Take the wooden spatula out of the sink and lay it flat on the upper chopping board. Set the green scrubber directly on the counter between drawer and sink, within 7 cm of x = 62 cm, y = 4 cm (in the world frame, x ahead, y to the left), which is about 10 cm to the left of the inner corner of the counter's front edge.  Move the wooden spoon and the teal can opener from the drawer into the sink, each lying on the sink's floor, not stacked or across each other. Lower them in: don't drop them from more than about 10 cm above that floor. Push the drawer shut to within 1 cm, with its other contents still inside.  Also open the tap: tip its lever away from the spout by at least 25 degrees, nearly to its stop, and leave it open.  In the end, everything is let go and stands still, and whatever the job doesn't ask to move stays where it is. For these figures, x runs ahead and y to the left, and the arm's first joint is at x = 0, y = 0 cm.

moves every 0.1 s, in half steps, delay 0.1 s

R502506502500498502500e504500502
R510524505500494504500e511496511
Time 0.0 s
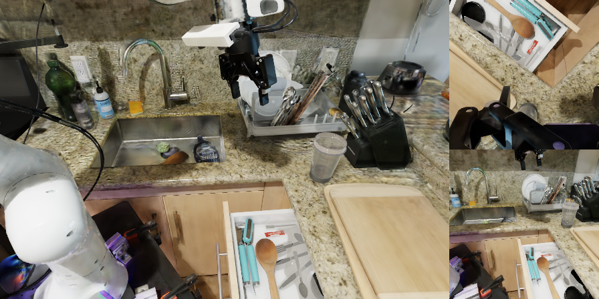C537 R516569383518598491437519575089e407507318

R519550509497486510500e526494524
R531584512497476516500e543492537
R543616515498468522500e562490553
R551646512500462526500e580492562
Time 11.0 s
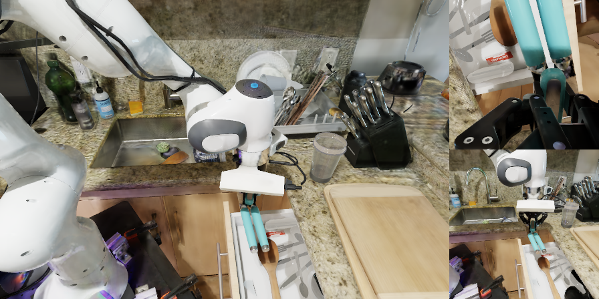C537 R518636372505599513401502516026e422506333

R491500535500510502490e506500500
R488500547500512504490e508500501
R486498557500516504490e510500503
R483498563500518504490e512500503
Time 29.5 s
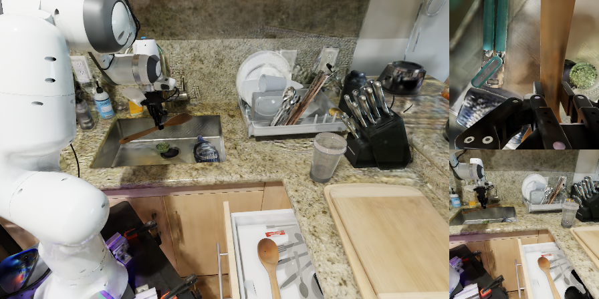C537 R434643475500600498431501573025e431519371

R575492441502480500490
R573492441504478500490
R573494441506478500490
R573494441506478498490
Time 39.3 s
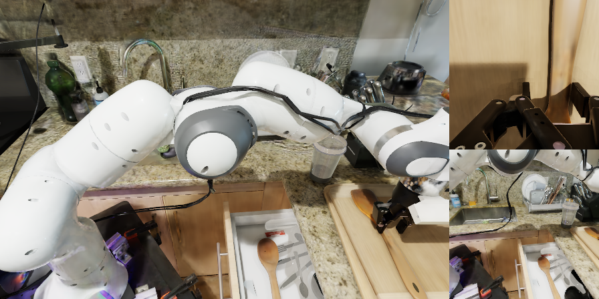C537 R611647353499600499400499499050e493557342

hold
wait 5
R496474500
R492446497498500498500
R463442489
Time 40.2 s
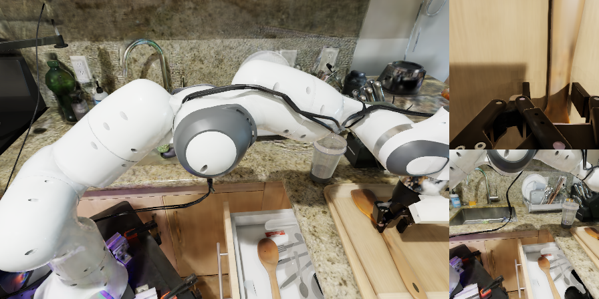C537 R611646353500600499400500499050e493555342

R433448483496500500500
R413462479
R397482478496498502500
R390496474
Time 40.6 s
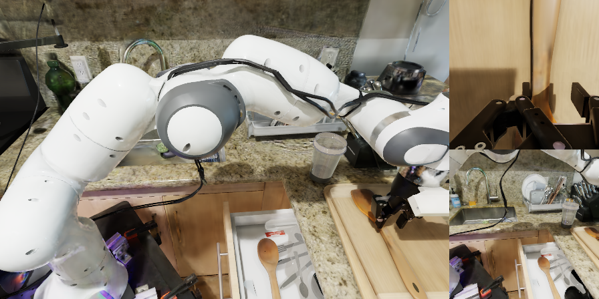C537 R605638351500600498400500499050e488545341

R388504471496498500500
R386506467
R386504463494498498500
R388502464
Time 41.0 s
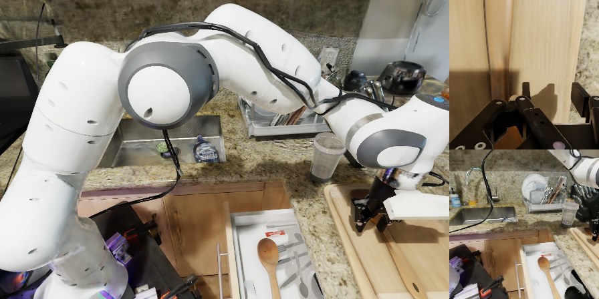C537 R589640347499600496400499498050e477532340

R390500464
R392498464496500498500
R394498464
R397498462
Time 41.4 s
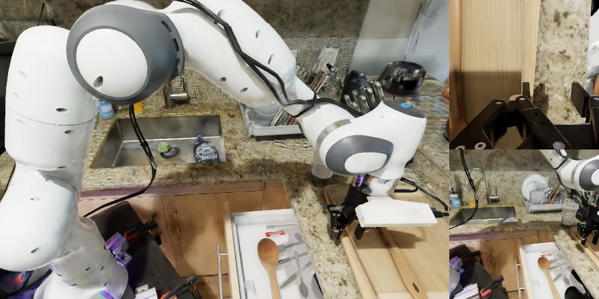C537 R573641343498600494400498497050e467523339

R398498464496502496500
R402496465496502496500
R404496465496502496500
R404496465496504494500
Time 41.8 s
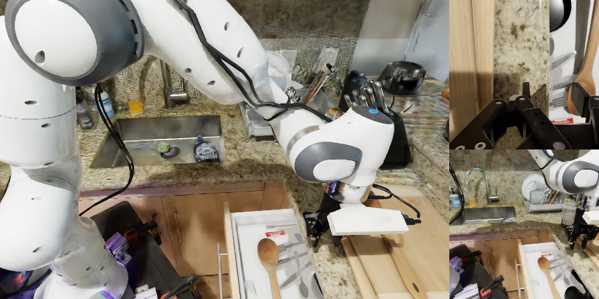C537 R559642339498600492400498495050e457516336

R406498465496504494500
R410510465496504494500
R414520467498504496500
R420528468498506496500
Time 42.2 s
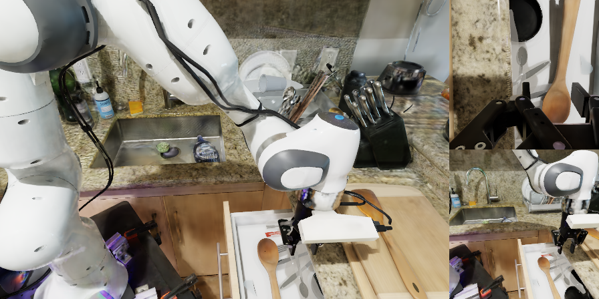C537 R544645334498599490400498494050e449512333

R438546471498506496500
R456562473500506494500
R470570476500506494500
R488552479500506496500
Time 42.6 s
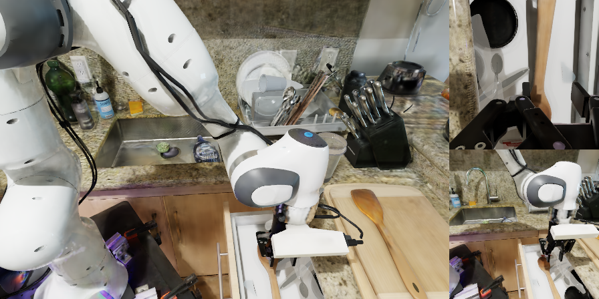C537 R534653332499599490400498494050e446511332

R503552480498506496500
R517550481498506496500
R523550482498506496500
R523550482498506498500
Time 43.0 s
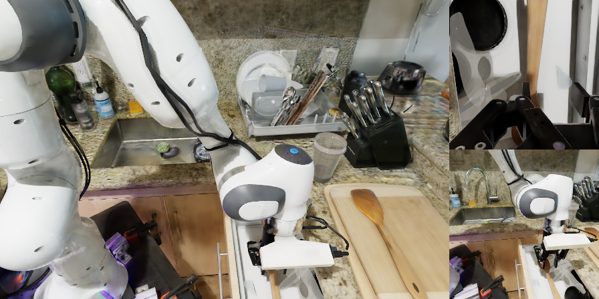C537 R531660331500599489400499494050e450512333

R523544482500506498500
R525536482500506498500
R527530484500508496500
R527524484500508496500
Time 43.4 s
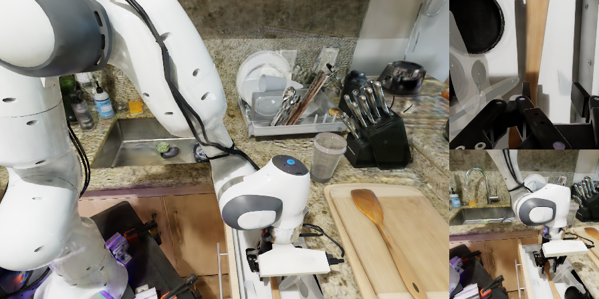C537 R530666330499599489400498493050e454514334

R527522484502508496500
R527522484502508496500
R527522484502508498500
R527518486502506498500
